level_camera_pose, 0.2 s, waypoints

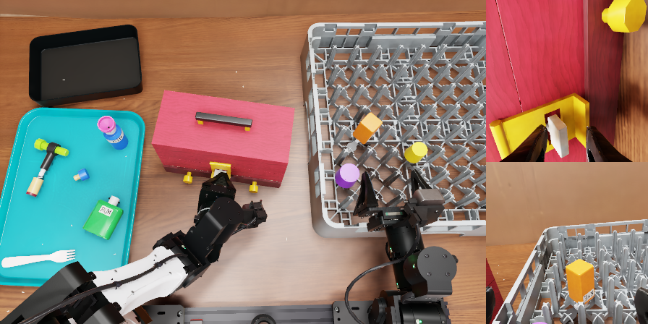R 275 713 221, -9 2 100, 99 11 8, 88. L -41 829 247, 12 53 84, -15 84 -51, 24. Camera 907, 1 94 33, 100 -1 0
R569678305491502600599511508088 L490707312512553584485584449024

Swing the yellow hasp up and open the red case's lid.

L488705305511553584490585448028
